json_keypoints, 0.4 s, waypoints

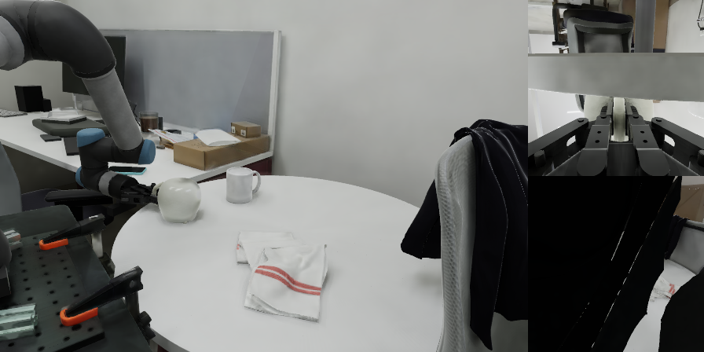R 422 355 37, 42 -91 -4, 91 42 -1, 11. Camera 78 -531 429, 60 73 -32, 78 -62 5
{"arm": {"points": [371.7, 463.4, 41.0, 408.6, 348.3, 37.0, 436.4, 361.3, 36.5]}}

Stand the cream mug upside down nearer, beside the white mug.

{"arm": {"points": [372.3, 462.2, 39.6, 396.5, 341.2, 35.8, 449.5, 365.9, 34.8]}}
